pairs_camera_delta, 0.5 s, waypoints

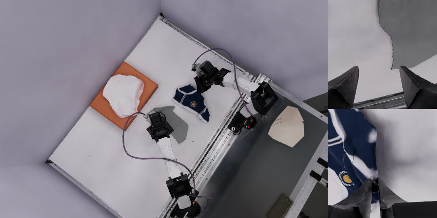R 209 -111 1389, -47 17 86, 69 -53 49, 9. L 2 140 1303, -2 0 100, 77 -63 2, 59. Camera 1394, 0 -18 -98

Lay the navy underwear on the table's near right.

R: position x=-5 y=-2 z=+0 rotation rx=-0.5 ry=-2.2 rz=-0.1 grip=-9 | L: position x=-3 y=-10 z=+1 rotation rx=+0.8 ry=-2.0 rz=-0.4 grip=-1
